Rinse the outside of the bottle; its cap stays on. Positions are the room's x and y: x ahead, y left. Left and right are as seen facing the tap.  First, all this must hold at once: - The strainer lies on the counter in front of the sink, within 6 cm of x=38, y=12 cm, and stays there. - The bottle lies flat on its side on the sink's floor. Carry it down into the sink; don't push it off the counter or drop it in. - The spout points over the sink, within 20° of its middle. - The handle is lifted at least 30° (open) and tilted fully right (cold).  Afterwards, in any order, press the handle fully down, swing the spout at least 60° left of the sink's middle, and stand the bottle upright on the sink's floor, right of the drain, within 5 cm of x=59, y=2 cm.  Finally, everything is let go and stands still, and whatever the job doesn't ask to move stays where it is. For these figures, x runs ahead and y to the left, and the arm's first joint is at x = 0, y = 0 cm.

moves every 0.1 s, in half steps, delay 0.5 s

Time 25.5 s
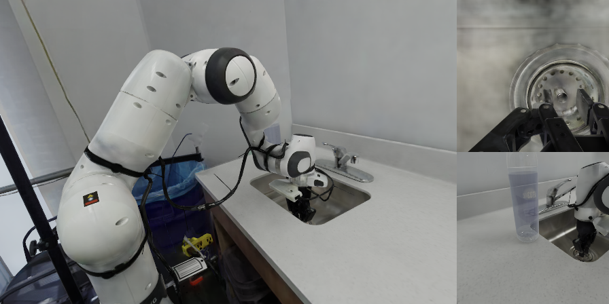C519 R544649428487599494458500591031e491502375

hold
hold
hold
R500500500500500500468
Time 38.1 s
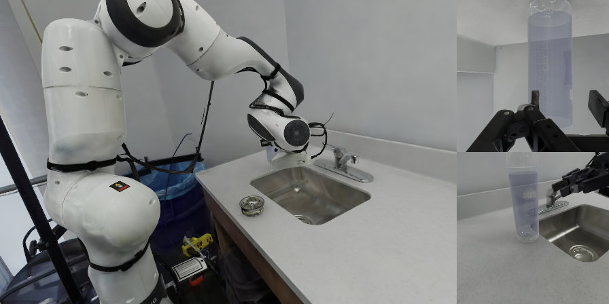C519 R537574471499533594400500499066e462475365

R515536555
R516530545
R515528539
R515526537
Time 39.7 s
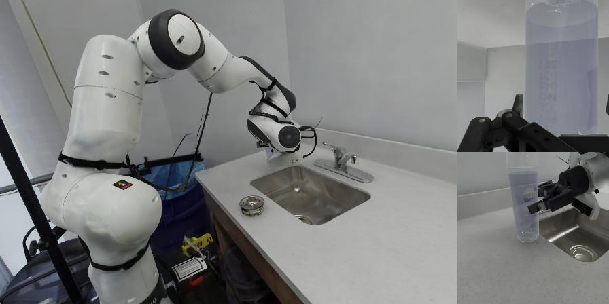C519 R537582494498533594400501498087e466484379

R505510506
R506504502
R506500499
R504498498
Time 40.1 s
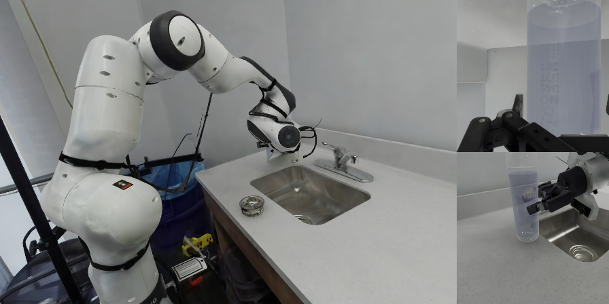C519 R538584494499534594400501499087e466485380

R501496498
hold
R496498499
R496498499
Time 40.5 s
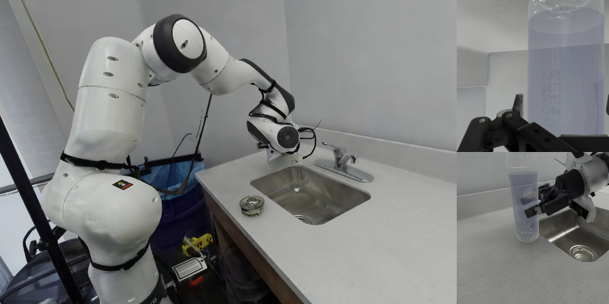C519 R538585495500534594400501499087e467486381

hold
hold
hold
hold
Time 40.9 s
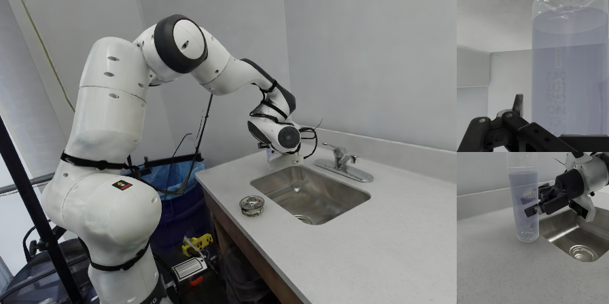C519 R539585495500534594400501500087e467486381

R497498498500498500460
R497498498500498500460
R497498498500498500460
R497498498500498500460
R497498498499498502460
R497498498499498502460
R498480496499500502460
R501460493496500502460
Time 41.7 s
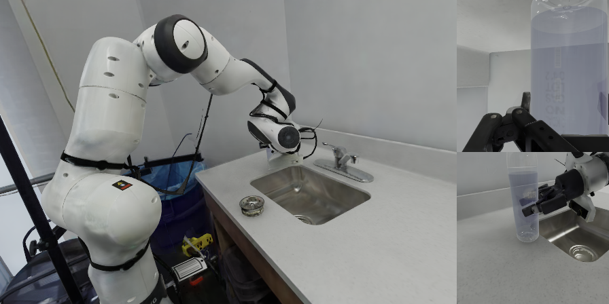C519 R539585495500534594400501500067e467486381

R492440478486508505490
R484420465478516506490
R467420451473526509490
R449420445471530511490
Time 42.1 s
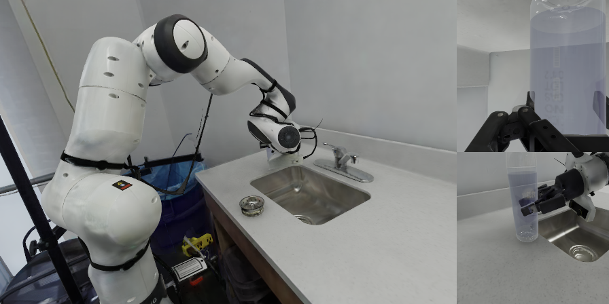C519 R539585495500535594400500499065e466485380

R437430441470534512490
R433440436469534514490
R435446434469534514490
R439450432469534514490
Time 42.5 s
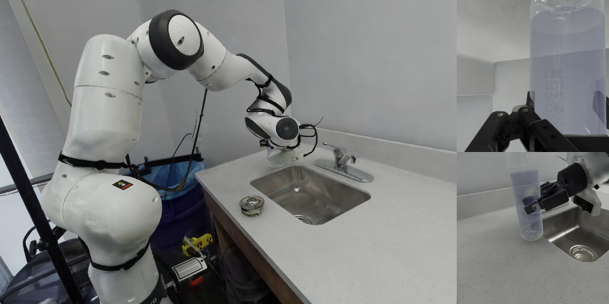C519 R539583491504546589400498506065e463482377

R447452438472532514490
R459452455481526508490
R465452460485522506490
R471454465489520504490
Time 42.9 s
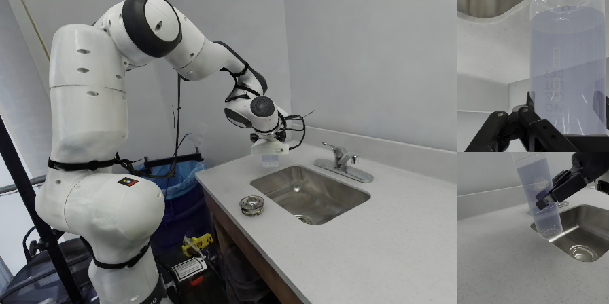C519 R531580482515564576403494524065e455475371

R476454466489522507490
R477456467491522505490
R477456467489522507490
R477458467492522507490
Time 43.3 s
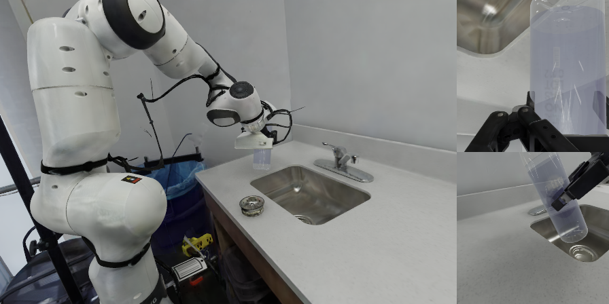C519 R524579474520576562408493538065e450472365

R473460459489530511490
R470462451485536516490
R475464448484542521490
R482462445484546521490
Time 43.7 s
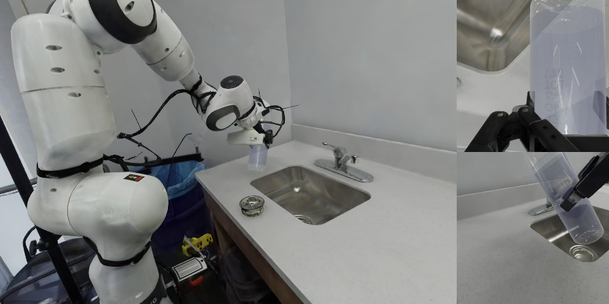C519 R521579470523583551412495547065e448469360

R494464449488548521490
R502464456490550523490
R511468466494550521490
R517470475497550520490
